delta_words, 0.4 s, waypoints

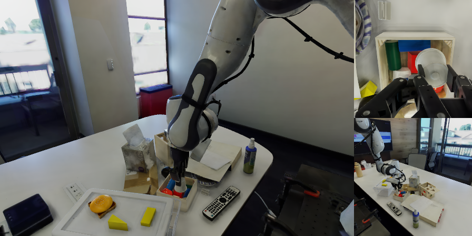R -2 515 627, 0 100 0, -40 0 -92, 33. Camera 629, -1 37 93, 100 3 0

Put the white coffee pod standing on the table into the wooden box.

R left 1 down 17 tipaway 1 close 33
